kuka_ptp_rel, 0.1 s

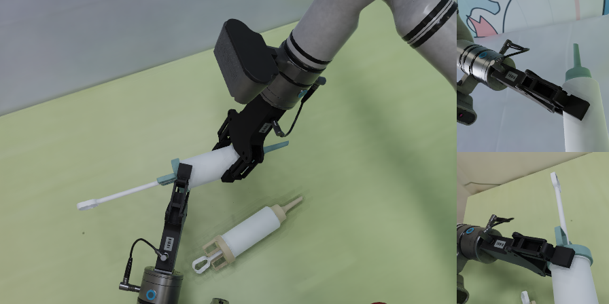R joints 54 98 -94 -59 83 95 -48, 337 -35 192, -18 59 -78, 93 -14 -33, 42. L joints 3 -114 146 58 157 -58 -82, 344 27 187, 78 -61 15, 15 -5 -99, 51. Camera 172 42 894, 24 -12 -96, -44 -90 0

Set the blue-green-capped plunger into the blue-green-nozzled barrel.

R: GRIP(40.5)
L: PTP_REL {A1 -0.04, A2 -0.03, A3 0.00, A4 -0.18, A5 0.01, A6 -0.09, A7 -0.05}
L: GRIP(34.1)
